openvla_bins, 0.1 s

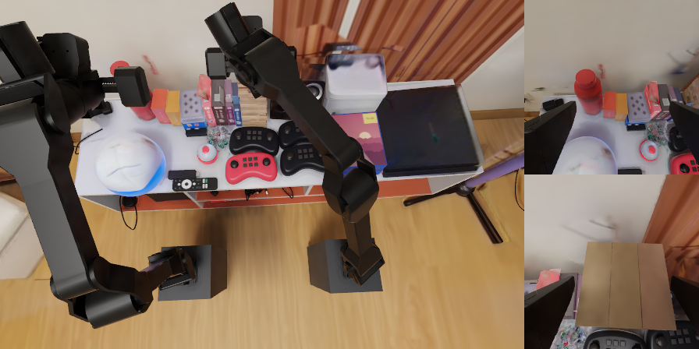R -24 -266 651, -2 -46 89, 100 -3 1, 86. L -286 -181 522, -1 -55 84, 100 -2 0, 85. Camera 810, -1 -31 -95

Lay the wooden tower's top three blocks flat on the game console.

128 127 128 128 128 128 255 128 128 128 128 128 128 252
